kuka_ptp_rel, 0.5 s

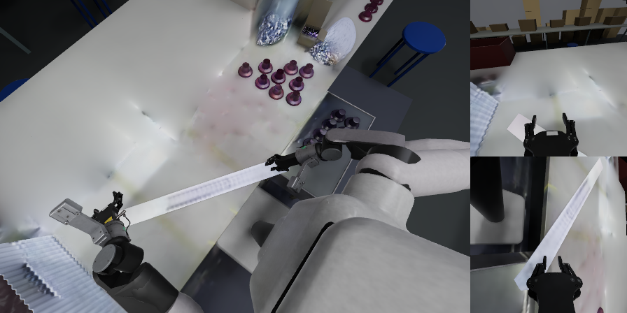R joints -80 40 26 -135 -35 -10 28, 182 -239 44, 48 40 -78, 84 3 54, 30. L joints -13 21 9 -104 -29 58 11, 570 234 156, 81 -8 -59, -12 -99 -4, 70. Camera 195 7 805, 17 -24 -96, -81 -58 0

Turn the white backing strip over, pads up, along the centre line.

R: PTP_REL {A1 -2.21, A2 -18.75, A3 -9.76, A4 5.83, A5 -22.90, A6 -8.35, A7 -23.82}
R: GRIP(69.7)
